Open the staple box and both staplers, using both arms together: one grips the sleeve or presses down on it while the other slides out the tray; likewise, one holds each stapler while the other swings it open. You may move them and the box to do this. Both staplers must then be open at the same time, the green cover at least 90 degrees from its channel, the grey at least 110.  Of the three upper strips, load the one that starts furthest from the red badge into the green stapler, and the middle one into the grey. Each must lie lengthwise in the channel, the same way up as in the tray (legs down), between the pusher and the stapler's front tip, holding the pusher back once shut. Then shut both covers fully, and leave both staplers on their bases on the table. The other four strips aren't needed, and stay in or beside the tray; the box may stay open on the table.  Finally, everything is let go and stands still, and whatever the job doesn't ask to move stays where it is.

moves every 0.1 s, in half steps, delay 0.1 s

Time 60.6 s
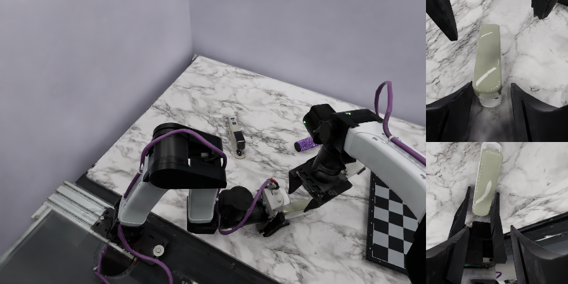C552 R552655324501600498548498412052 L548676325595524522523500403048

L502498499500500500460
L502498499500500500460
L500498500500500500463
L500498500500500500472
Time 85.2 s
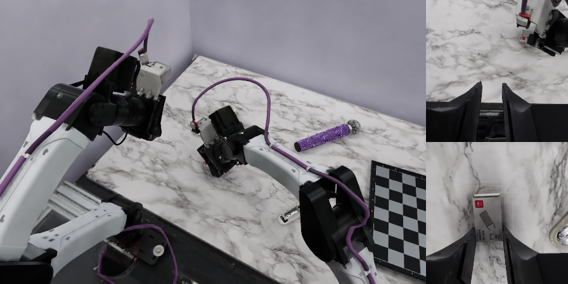C552 R500678363462584538571500570032 L464623358532572562589500454025

R498488501503500501495
R498488501503500501495
R498488501503500501505
R498490501
R498490501
R498490501
R497490499
R497490499
R500490500
R500492500
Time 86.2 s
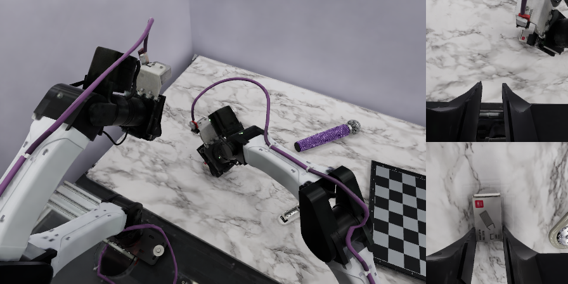C552 R499678363462584539571500571032 L464622358532572562589500454025

R500492500
R501490502
R501490502
R501492502
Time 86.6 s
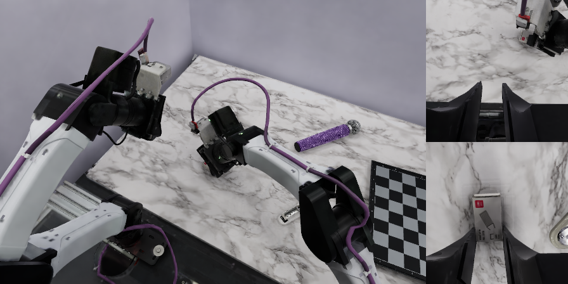C552 R499677363462584539571500571032 L464622358532572562589500454025

R501496502
hold
hold
hold
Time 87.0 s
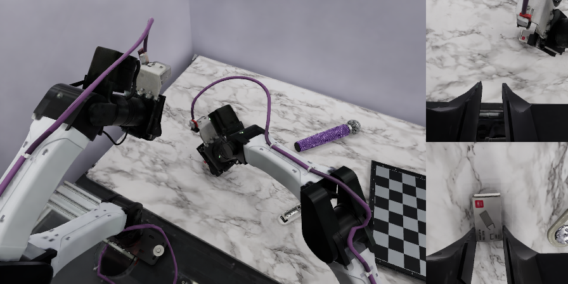C552 R499676363461583540571499571032 L464622358532572562589500454025

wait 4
R500472500504500503500 L504508503495502498500
R499442503507500505500 L506516503491504496500
R498432501510500506500 L509518504488506495500
R505424484511500508500 L519534505480514493500
R511432462507500505500 L528550505472522491500
R520476443501500502500 L531560506464526488500
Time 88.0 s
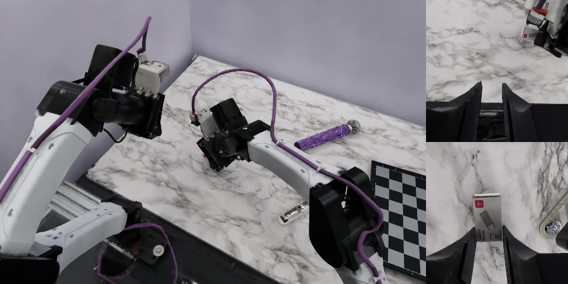C552 R500667361459581543571498570032 L464625360534574558589495454025

R520512438497500499500 L534568504461530488500
R515534446495500498500 L533562497465528487500
R514552451493500495500 L538564495463532484500
R510554457494502497500 L539570492460532481500
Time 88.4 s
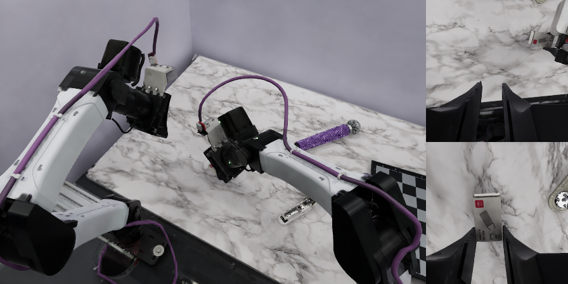C552 R505669351461583540570499571032 L467632363541582541584483448025

R506542474 L539578492454534480500
R499528487 L539584492452534479500
R491510505 L540580489451536477500
R491504508505502504500 L541574486452534476500
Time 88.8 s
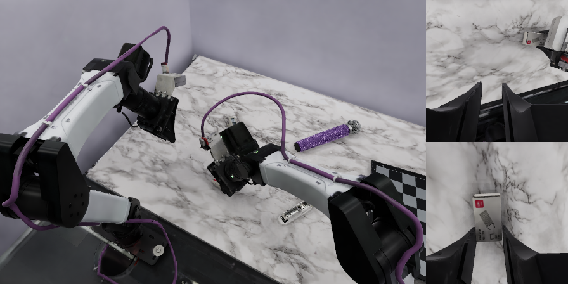C552 R507675347462584538571500571032 L471644366550585517576466445025

R493508504 L541566486454534475500
R495512498 L542558490456532474500
R496512497 L543550494455532473500
R496512497 L541550491452530472500
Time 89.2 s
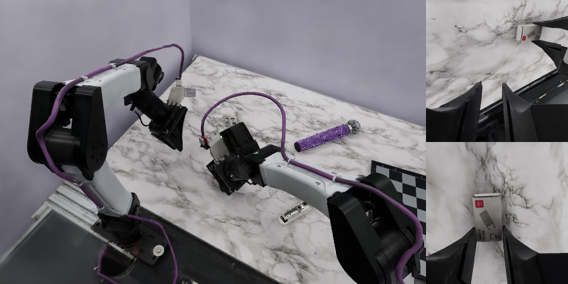C552 R506675348461583540571499571032 L476656368556582492566449444025

R496510497 L554548474456528474500
R496510497 L566544454459524477500
R495510496 L569532443466518480500
R497510495 L572520444474514482500
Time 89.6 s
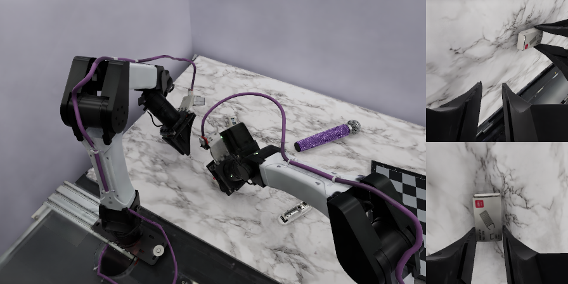C552 R506675348461583540571499570032 L483667368560575472555436446025

R497510495 L562514447480506486500
R500510496 L553512447481500490500
R499506498 L544512443480498493500
R502506499 L535510444478496494500
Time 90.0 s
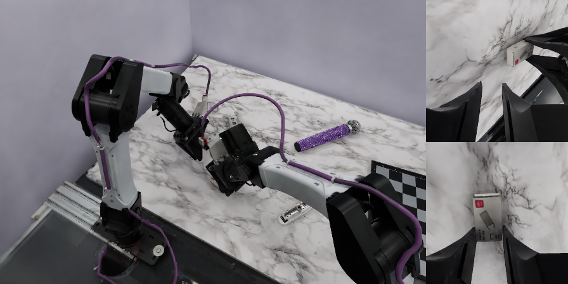C552 R505676348461583540571500570032 L490669366561574470551435444025

R502506499 L524504450479496496500
R502506499 L521500452479496496500
R502506499 L520498450479498496500
R502506499 L521500447479500496500
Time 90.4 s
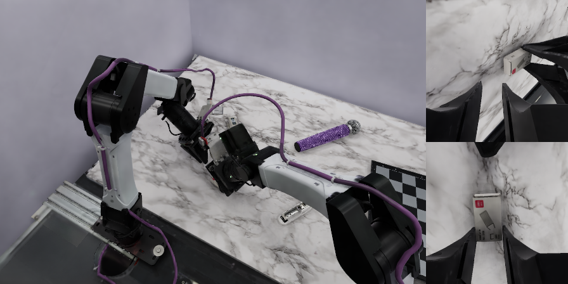C552 R505676348461583540571500570032 L493671366562573471552435444025

R502506499 L520502443479500496500
R502506499 L519502444479500496500
R502506499 L513500446479498496500
R502506499 L509496451480498497500
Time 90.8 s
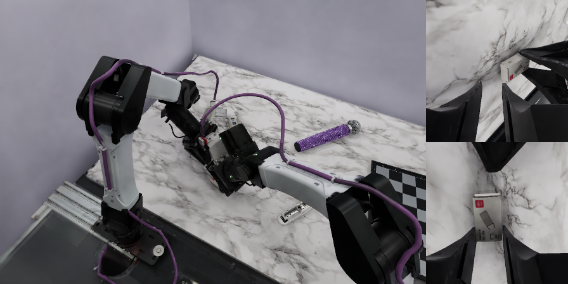C552 R505676348461583540571500570032 L496672364562573471552435445025

R502506499 L504492454480498497500
R500506500 L503492452480500497500
R502506499 L501492453480502497500
R500504500 L500492452480502497500
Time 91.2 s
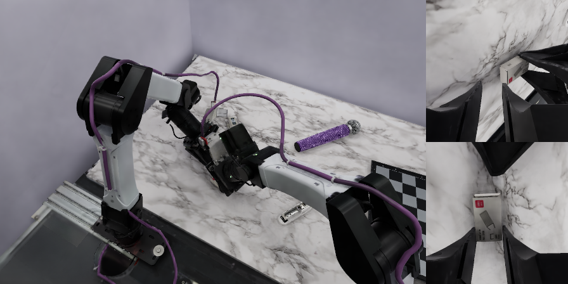C552 R506676348461583540571500570032 L496672364562573471552434446025

L501492456482502496500
L499492466486500499500
L498490480490500499500
L499492494
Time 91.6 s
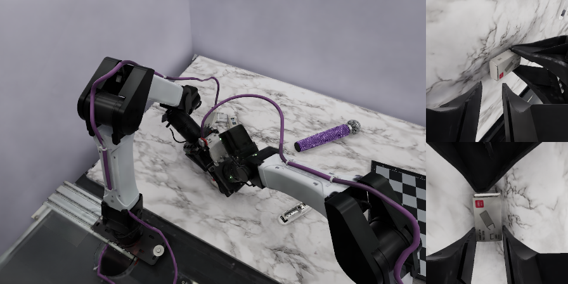C552 R506677348461583539571500570032 L496672359563570465551430451025

L500494500
L499496503
L500498504
L501500506
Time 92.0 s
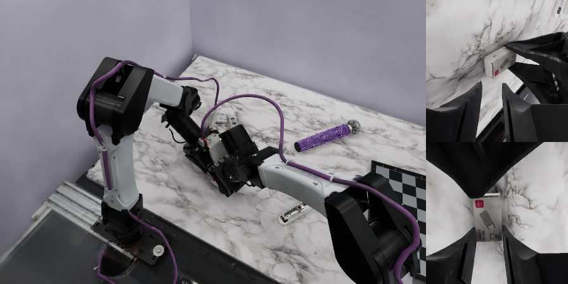C552 R506677348461583539571500570032 L496671358563569464551429452025

L501500506
L500502504
L500502504
L500502504
L500502504
L500502504
L506508499
L511512496503498501500
L512516493
L514518488
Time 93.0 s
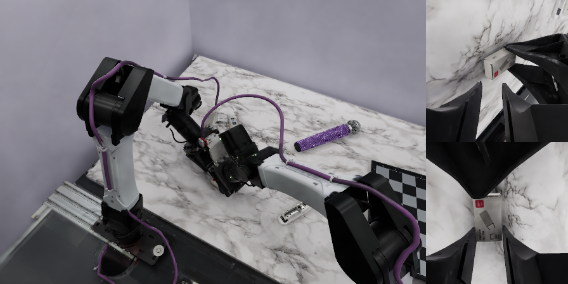C552 R506677348462584539571500570032 L497672358563569465550429451025

L511518487
L510516490
L508514491
L507512492
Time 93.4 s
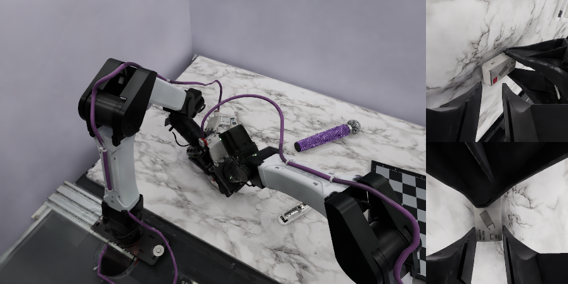C552 R506677348462584539571500570032 L499674356563569465551429451025

L505510493
L504510491
L502508492
L502506492
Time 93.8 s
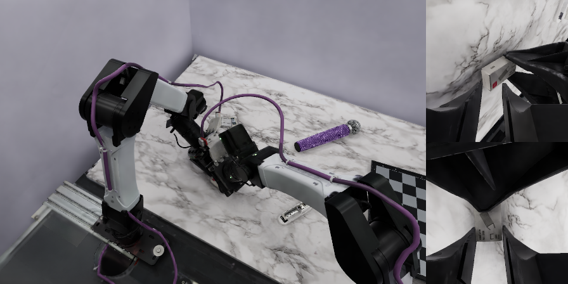C552 R506676348461583539571500570032 L500674356563569465551429451025

L502506495
L500506496
L499506494
L499506494
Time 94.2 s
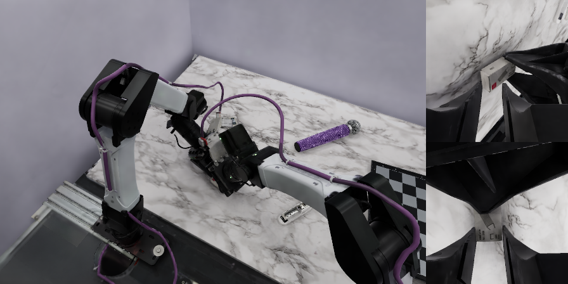C552 R506676348461583539571500570032 L500674356563569465551429451025

L497504495
hold
hold
R500502500
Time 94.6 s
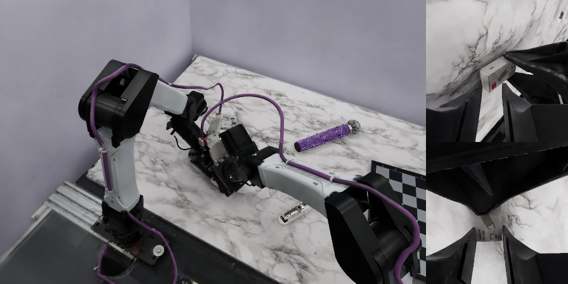C552 R506676348461583539571500570032 L500675355563569466551429451025

R498502501
R497502504
R496502505
R496504505
R497506502
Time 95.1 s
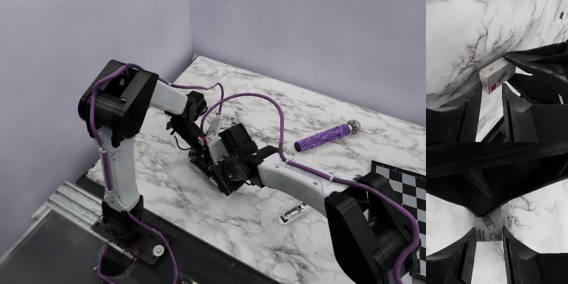C552 R505676349461583540571500570032 L500675355563569466551429451025

R497508499
R496508500
R495506503
R493506504
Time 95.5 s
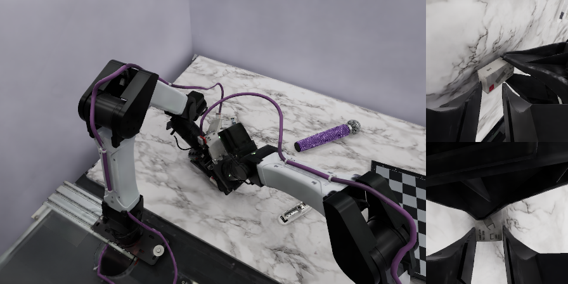C552 R505676350461583540571500570032 L500675355563569466551429451025

R491506505
R492506502
R492506502
R491506500
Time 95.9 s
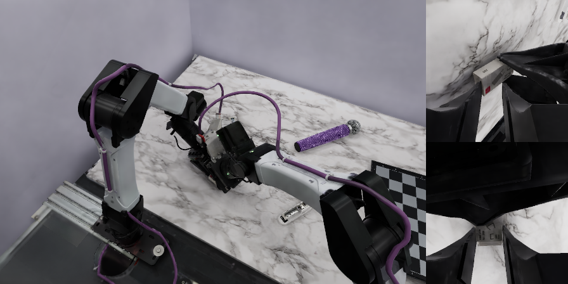C552 R504676351461583540571499570032 L500675355563570466551429451025

R492506502
R492506502
R494506501
R496504500
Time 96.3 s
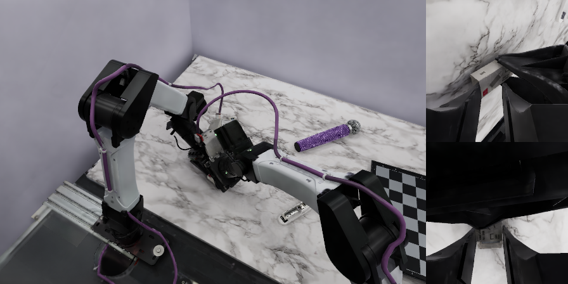C552 R503676351461583539571500571032 L500675355563570466552430451025

R496504500
R497504499
R497504499
R496504500
R496504500
R497504499
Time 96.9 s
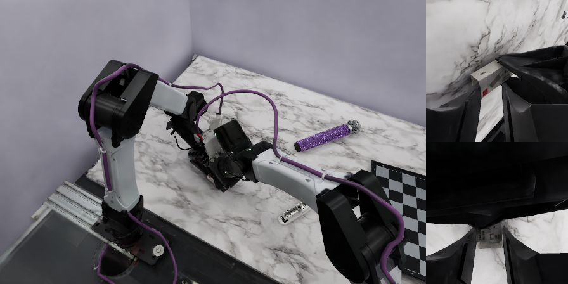C552 R503676351462584539571499570032 L500675355562570466552430451025

R497504499
R497504499
R498504501
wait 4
R498500501 L501500502
R500498500 L499500503
L499502503
R500496500 L497504504
R500496500 L499506503
R500496500 L499508503
R502496499 L499512503
R500496500 L499514503
R502496499 L499516503
R500496500 L499518503
R502496499 L499518503
R502496499 L499518503
R500496500 L499518503
R500496500 L499518503
R500496500 L498516501
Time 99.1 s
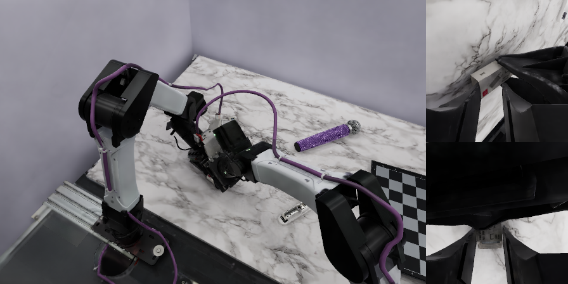C552 R502677351462584539571500570032 L500676355563569465551429451026

R500496500 L497512502
R500492500 L496510505
R499492503 L496508505
R499492503 L496508505
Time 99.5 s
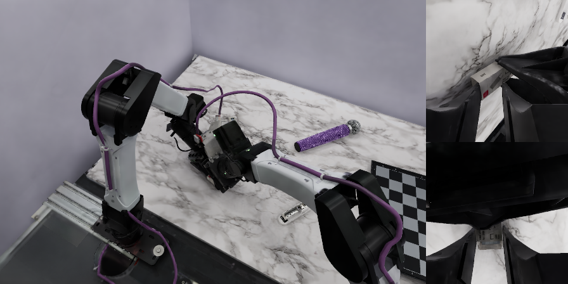C552 R503677351462584539571500570032 L500676355564568464550428452025

R499492503 L495506503
R499492503 L495506503
R499492503 L495506503
R499492503 L495506503
R499492503 L495506503
R499492503 L495506503
R499492503 L495506503
R499492503 L495504503
R499492503 L497504502
R499492503 L497504502
R499492503 L497504502
R499492503 L497502502
R499494503
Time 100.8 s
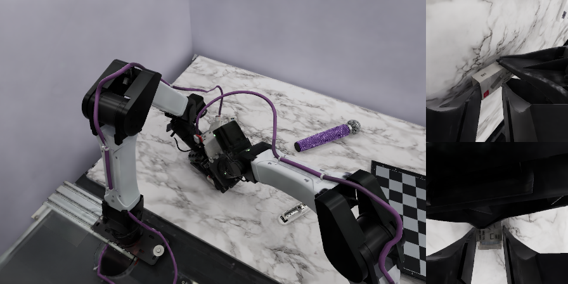C552 R503677351462584539571500570032 L500677355563569464551428452025

R499494503
R499494503
R499494503503500501514
R499494503502500499508
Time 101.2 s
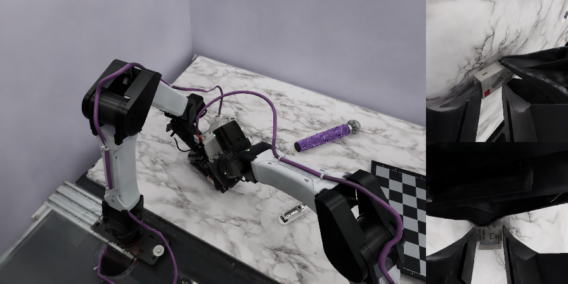C552 R502677351462584538571500570033 L499677355563569465551429451025

R499494503502500499506
hold
R504504495
R505508493
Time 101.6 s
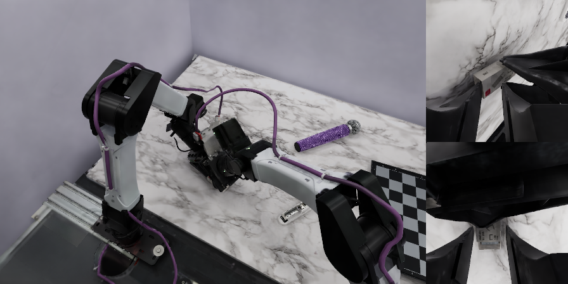C552 R502675352461583540571500570040 L499677355563569465551429451025

R505508493
R506502494
R504496495500500500500
R507496492
R512496489
R517506481
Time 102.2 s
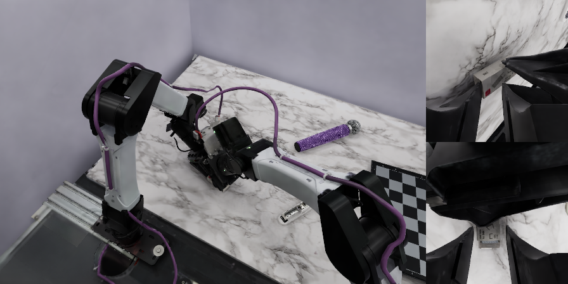C552 R502672352460582541571499570040 L499677355563569465551429451025

R519520478
R518528479495500496500
R517530481495500496500
R515528482495500496500
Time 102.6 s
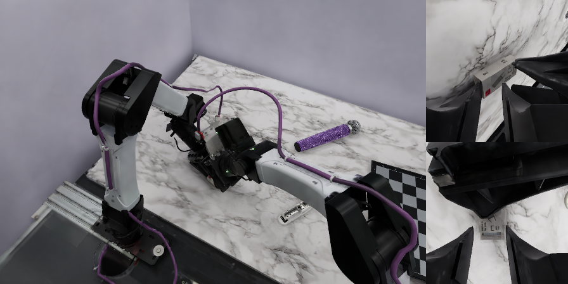C552 R503673350460582541571499570040 L499677355563569465551429451025

R518526483
R516522484
R515522487
R514520488
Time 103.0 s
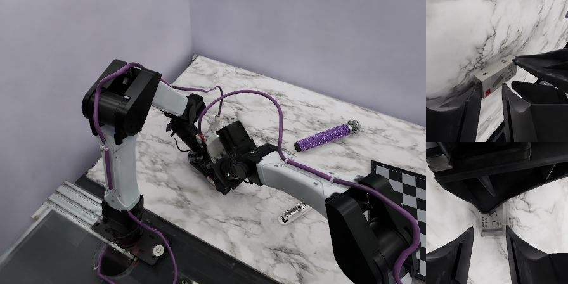C552 R504674348461583540571500570040 L499677355563569465551429451025

R513520490
R511520491
R512520493
R512520493
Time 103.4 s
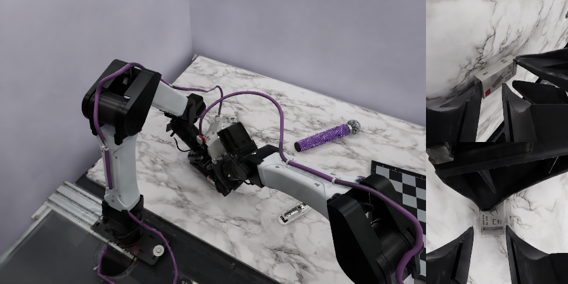C552 R504674348461583540571500570040 L499677355563569465551429451025

R510518494
R508512498
R505506502
R504504503
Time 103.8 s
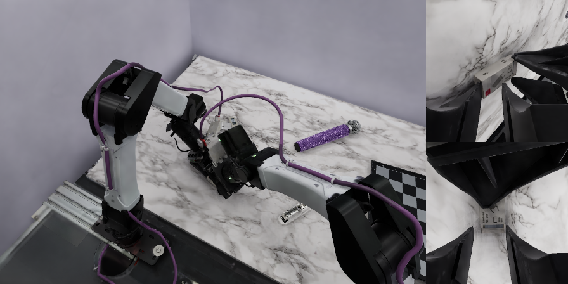C552 R505676347461583540571499571040 L499677355563569465551429451025

R503504501
R502504499
R501504497
R501504497
R501504497
hold
R500502500500500500495
R500502500500500500495
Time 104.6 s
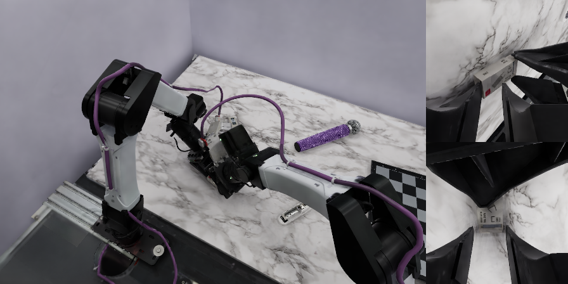C552 R506676347461583540571499570039 L499677355563569465551429451025

R500502500500500500495
R500502500500500500495
R500502500500500500495
R500502500500500500495
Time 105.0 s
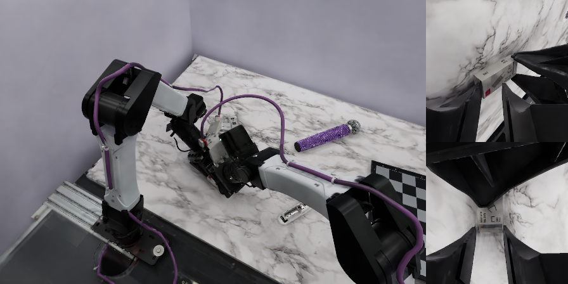C552 R506676347461583540571499570031 L499677355563569465551429451025

R500500500500500500495
R499502498500500500495
R499502498498500501495
R499500498498500501495
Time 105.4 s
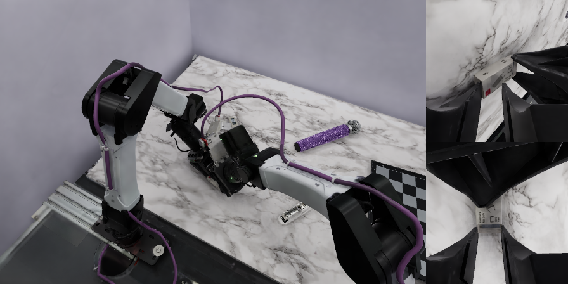C552 R506676347461583540571499570028 L499677355563569465551429451025

R499500498498500501495
R499500498498500501508
hold
hold
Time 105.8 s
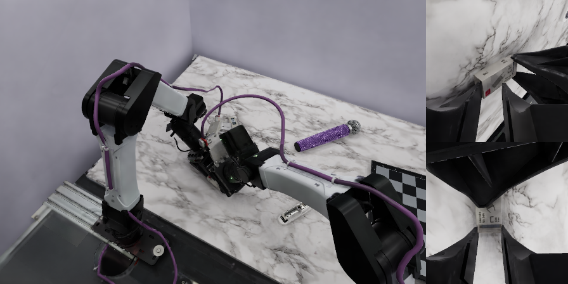C552 R506676347461583540571499570028 L499677355563569465551429451025

hold
R502498495
R503494494
R508494489
R512494484
R515494482
R517494481
R515494482
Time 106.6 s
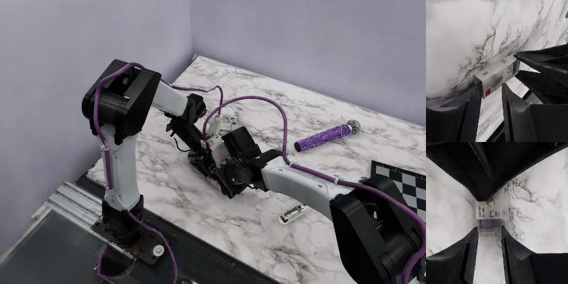C552 R507676345462583540571500570028 L499677355563569465551429451025

R515494482
R519494480
R520494479
R520494479
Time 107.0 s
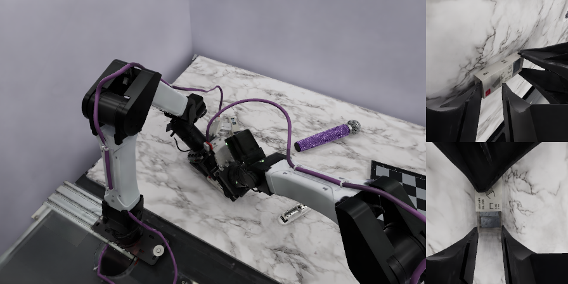C552 R509676343461583540572500570029 L499677355563569465551429451025

R519496480
R515496482
R516496484
R514498485
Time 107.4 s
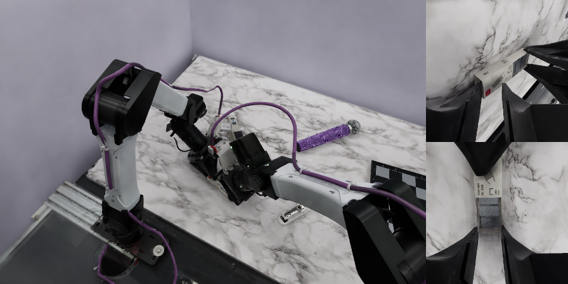C552 R512676341462584539572500570028 L499677355563569465551429451025

R513498486
R512500489
R514502488
R514504488
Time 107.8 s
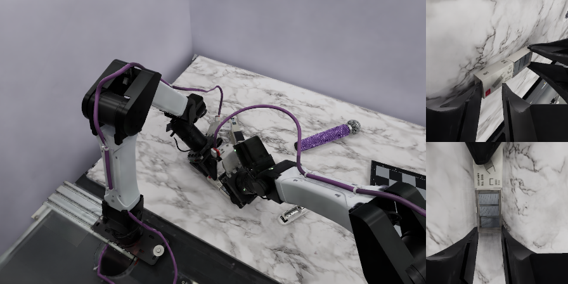C552 R513676339461583540572500570028 L499677355563569465551429451025

R515504487
R512504489
R508504491
R508504493
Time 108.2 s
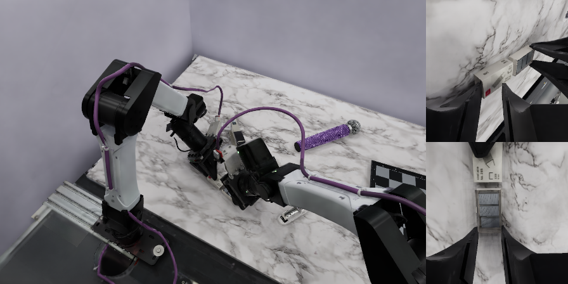C552 R514676338461583540572500570028 L499677355563569465551429451025

R508504493
R508504493
R508504493
R506504494
R506504494
R504504495
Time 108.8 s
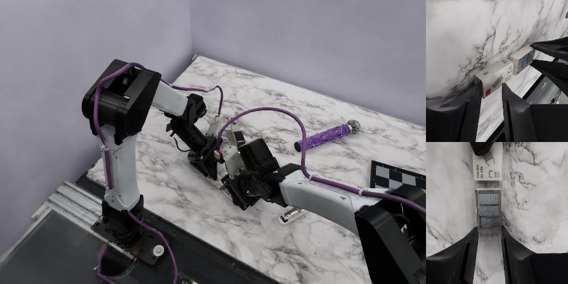C552 R515676338460583540571500570028 L499677355563569465551429451025

R504504495
R503504496
R503504496
R503504496
R503504496
R503504496
R503504496
R503504496
R503504496
R503504496498500497518 L500498500
R503504496498500497517 L500494500
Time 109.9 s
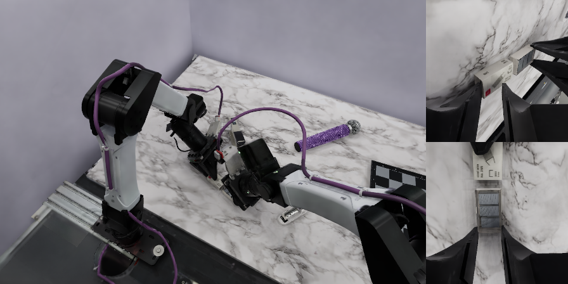C552 R515677337461584539571500570038 L499677355563569465551429451025

R502502499499500498514 L502492499
R496496509 L503488501
R493494513506500503500 L503486501
R493494513506500503500 L503484501
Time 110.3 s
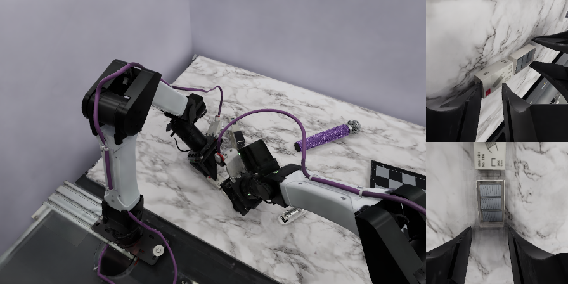C552 R516678336462585537571501571045 L499677355563570465551429451025

R493494513506500503500 L502484499
R493494513506500503500 L502484499
R495494512 L503484498
R495496507 L503484498
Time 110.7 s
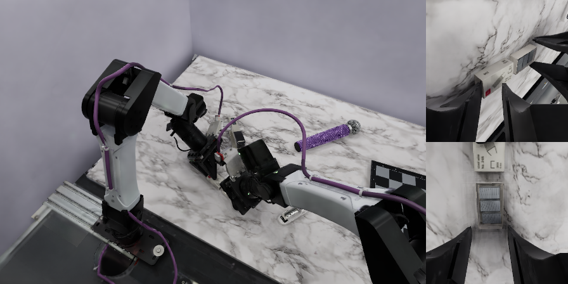C552 R515677337461584539571500571045 L499677355562570465552430451025

R497498504 L503484498
L503484498
L503484498
L505486497
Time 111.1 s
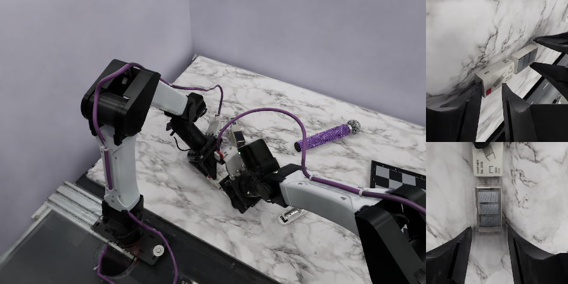C552 R515677337461583540571500571045 L499677356561571466552431450025

L506486494495498496500
L506490494495498496500
L506492494495498496500
L506494494495498496500
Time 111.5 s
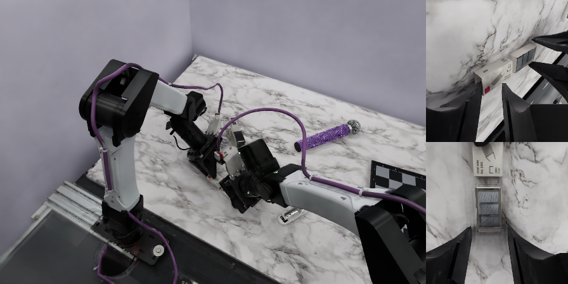C552 R515677337461583540571500571045 L499676356561571466552431450025

L506494494495498496500
L504496495
L503496496
hold
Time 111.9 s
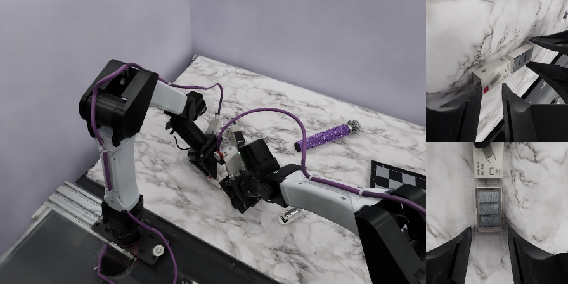C552 R515677337461583540571500571045 L499675356563570466552430451025

hold
hold
hold
R500490500502500499500 L493498504
